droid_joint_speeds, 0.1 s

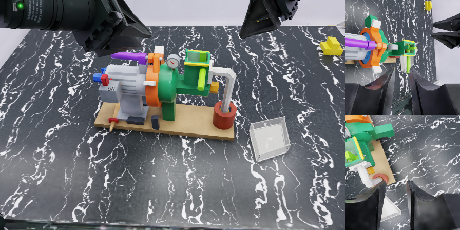R joints 15 91 83 -42 -37 -33, 365 -120 229, 35 71 -61, 90 -44 0, 36. L joints -37 63 58 -23 -3 -53, 268 76 264, 74 -50 -45, -6 -72 69, 25. Camera -104 -8 483, 67 5 -74, 6 -100 -2

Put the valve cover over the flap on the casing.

[-0.19, 0.04, -0.09, 0.14, 0.05, 0.05, 0.60, 0.00, 0.00, 0.00, 0.00, 0.00, 0.00, 0.73]
